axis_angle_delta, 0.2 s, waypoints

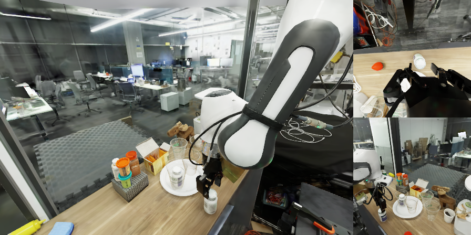R 439 48 103, -1 0 -100, 7 100 0, 61. Camera 267 383 541, 64 -66 -40, -73 -68 -5

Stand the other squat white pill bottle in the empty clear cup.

position: 0.2 0.0 -2.0; rotation: -0.30 -0.95 -0.06 0.3; gripper: 6.1
